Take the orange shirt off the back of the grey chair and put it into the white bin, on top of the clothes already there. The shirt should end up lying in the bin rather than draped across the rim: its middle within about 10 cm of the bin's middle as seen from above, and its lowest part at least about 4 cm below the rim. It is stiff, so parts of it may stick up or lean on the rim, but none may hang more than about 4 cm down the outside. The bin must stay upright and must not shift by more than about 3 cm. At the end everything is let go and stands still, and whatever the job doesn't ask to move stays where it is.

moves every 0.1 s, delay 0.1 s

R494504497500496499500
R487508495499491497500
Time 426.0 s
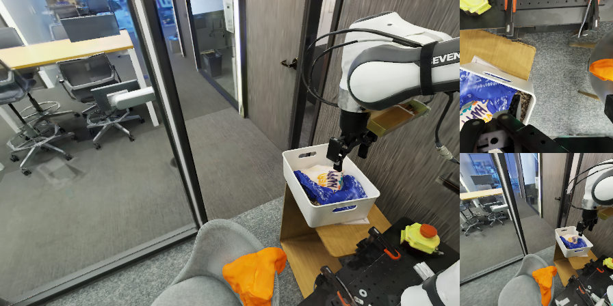C541 R573616358509599487413501451085e625517268

R473517489498482494500
R461526485497474492500
R452534483497468490500
R447538484496464488500
R446541485496463487500
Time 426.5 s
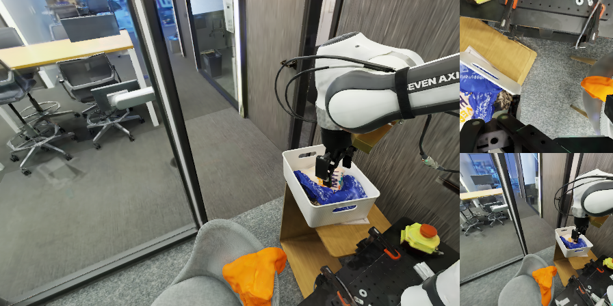C541 R561624350521597489431506428085e620515274

R444541487496462487500
R443542488495462488500
R443544489495462488500
R443547489494462488500
R443550489494462487500
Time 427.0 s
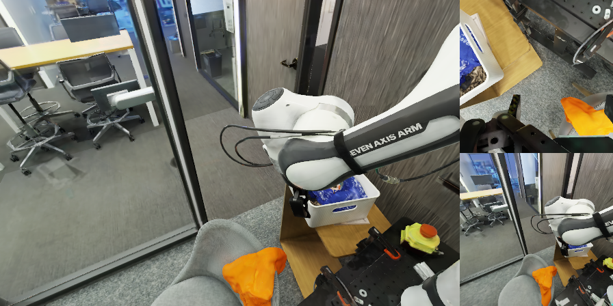C541 R543639342539592500473511404085e604515289

R444554489494462487500
R444558489494463487500
R447563490494464488500
R450567491494465488500
R458566494495469490500
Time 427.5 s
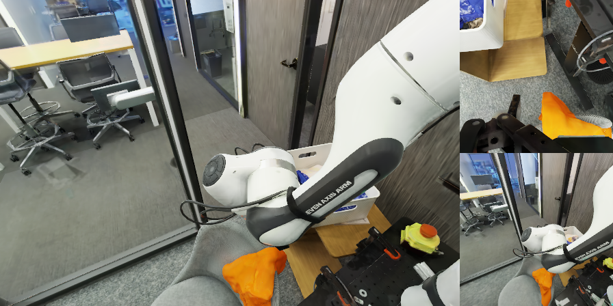C541 R527659335549585517521507403085e583522304

R465562497495474491500
R474550500496481494500
R480538503497486496500
R485522505499492498500
R489509506500495499500
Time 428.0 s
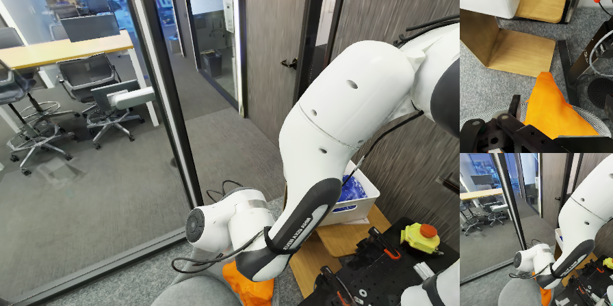C541 R520678332551582525544500410085e567533312

R491502506
R493498506
R494498506
R495498506
R496499505
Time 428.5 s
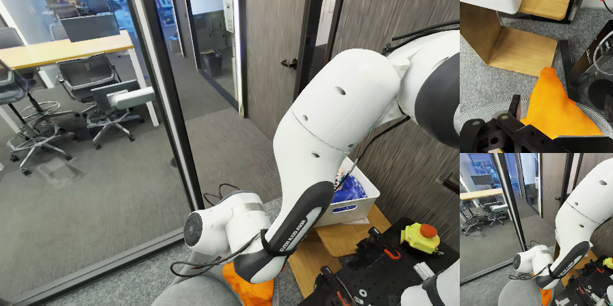C541 R518678333551582526546500411085e565535313

R498499503
hold
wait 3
R502506501
R503511503500499500500
R506523505
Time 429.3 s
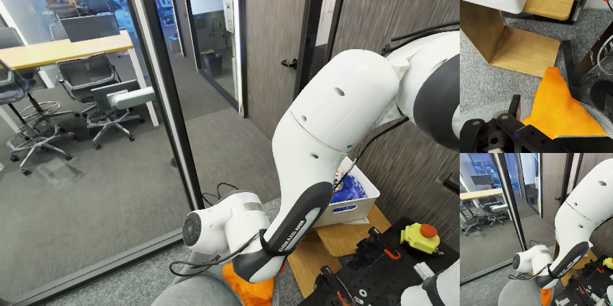C541 R518679334551582527547500412085e564536314

R508534507500498500500
R510543507500498501500
R511548506
R511545504
R510539503500500502500
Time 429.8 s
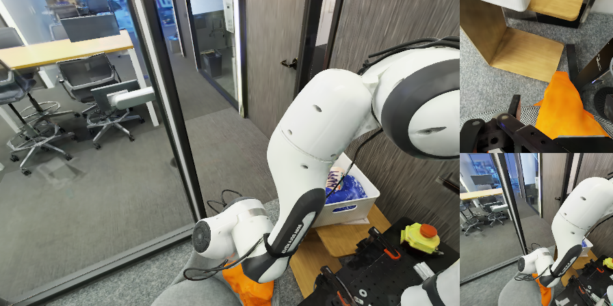C541 R522692338551581529551499414085e560541317

R507530502
R503522501
R500513499500502503500
R497507498501502503500
R496503497501502503500
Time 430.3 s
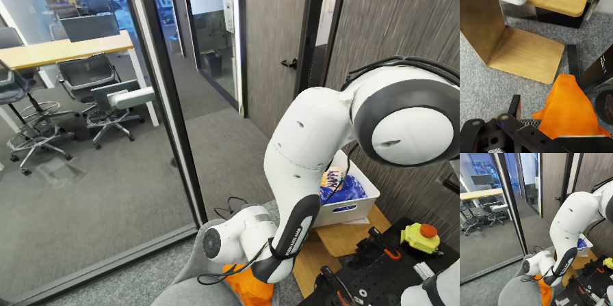C541 R525700339551581529551498414085e557546320

R496501497501502503500
R497501497500502503500
R497502497500502503500
R498501497500501502460
R500501498500501502460
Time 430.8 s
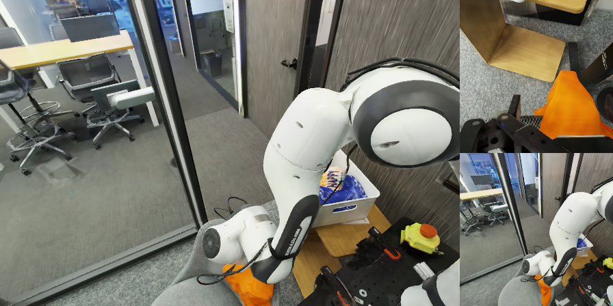C541 R524700339550581529551500414081e557546320

R501500498500500501460
R501500497500500501460
R501500497499500501460
R500500498500500501460
R500499498499500501460
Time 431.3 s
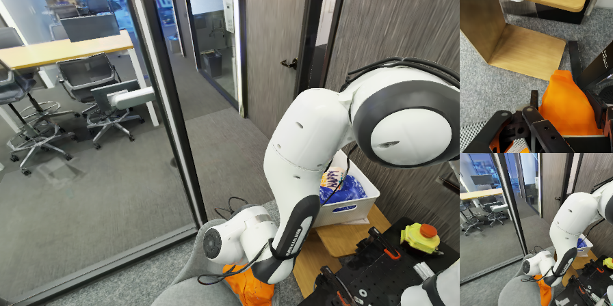C541 R524700339550581529550500413050e557546320

R500499498499500501460
R500499498499500500460
hold
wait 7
R502491500
R504482500
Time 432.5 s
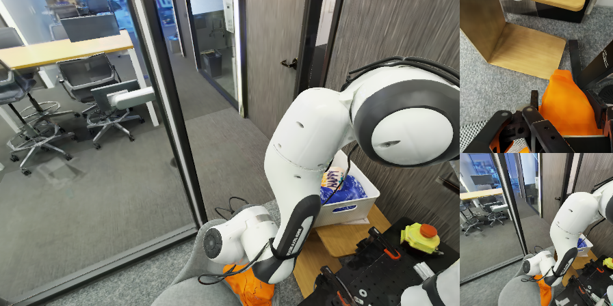C541 R524700339550582529550500413050e558545319

R508463502
R511447505500500500490
R514431509501500501490
R516421511501500502490
R518415511501500503490
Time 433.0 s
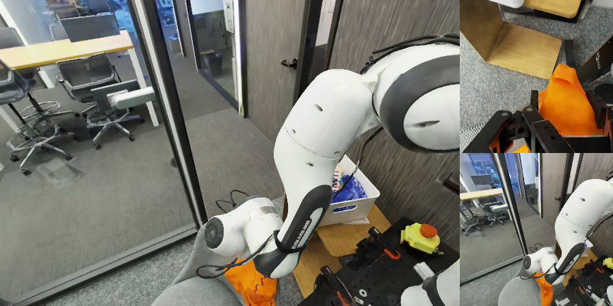C541 R525687339548584526550499413050e566536316

R522415511501500502490
R525415512500500503490
R525416512499500504490
R527416517497499506490
R528416522497499507490
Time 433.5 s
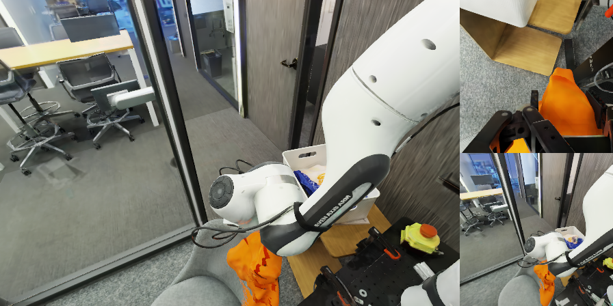C541 R529660342542588524550499414050e586521303

R531417530496499508490
R534419536496499509490
R536425545496498509490
R538431552495497509490
R539445561495497508490
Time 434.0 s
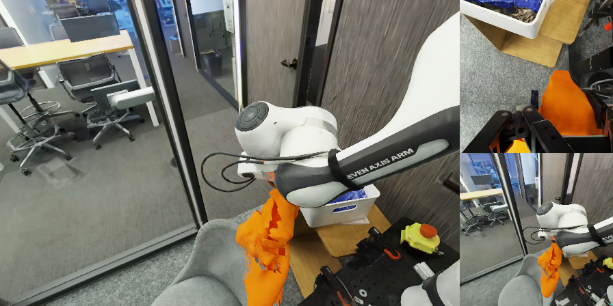C541 R538632357530593520553501415050e606514289

R539456567494496507490
R537468574494496506490
R533475580494496505490
R530482585495496505490
R527487589495496505490
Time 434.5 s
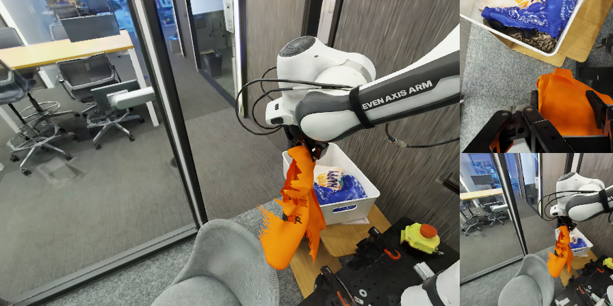C541 R552619382521596516557502418050e612513288

R525493592495496504490
R525496594494496504490
R525498596495495503490
R526499598495495503490
R525501595495496503490
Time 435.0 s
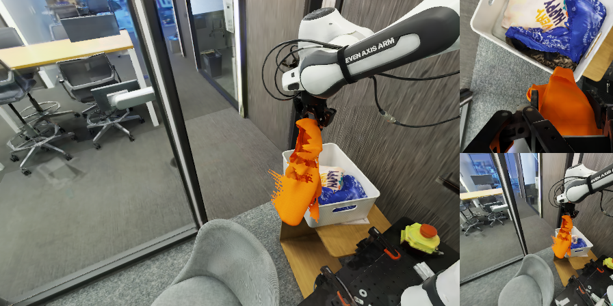C541 R563615412514598513562502422050e608515302

R523502591496496502490
R520502580496496501490
R517502570496497501490
R513502554496498500490
R510501543496498500490
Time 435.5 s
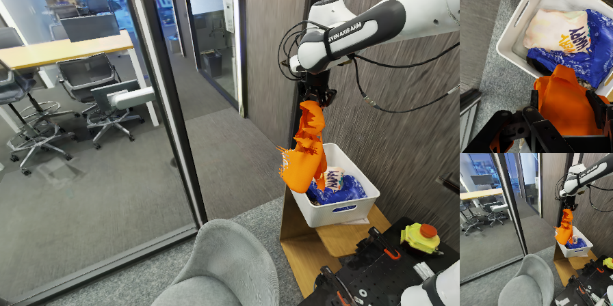C541 R570616438509599512566503425050e602520319

R507501529496499499490
R504500518496500499490
R503500511497500499490
R502499508497500499490
R503499506
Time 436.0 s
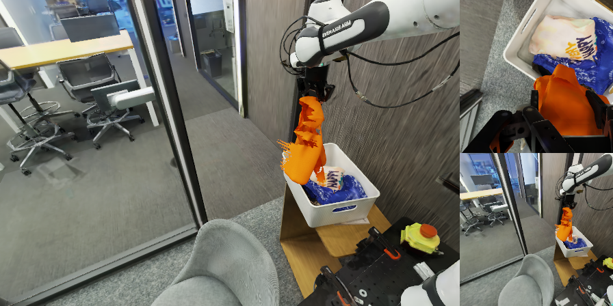C541 R571616444509599511567503426050e600524325

R503499505
R503500506
R502501505
R501501504
hold
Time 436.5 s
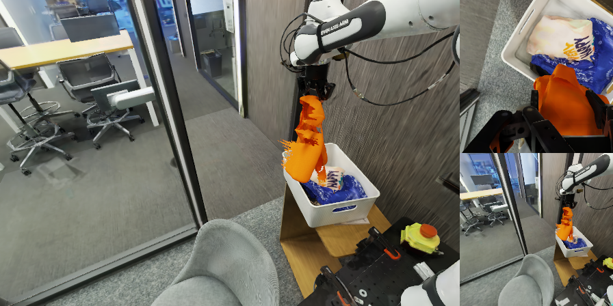C541 R572616446509599508567500426050e599525327

hold
R499498498
R499498498
R500499498
R500499498
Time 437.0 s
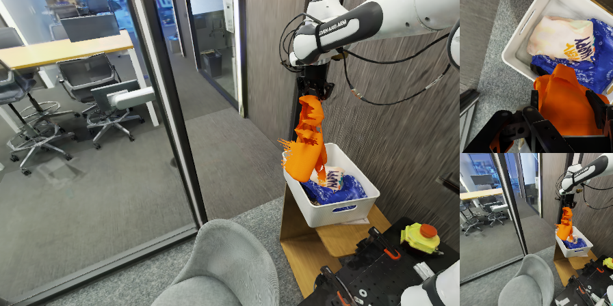C541 R572616446510599508567500426050e599526328

R501499498
R501499498
R501499498
R500499497
R500499497
R500499497
R504506501
R508512505
R516526514
R522538523500501501490
R526551531
R528559536
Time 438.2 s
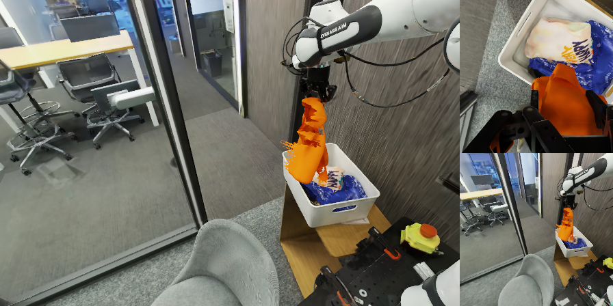C541 R577622448510599507566499425050e599528331

R527562537500500501490
R523562536
R519559532501499502490
R517557528
R520551524
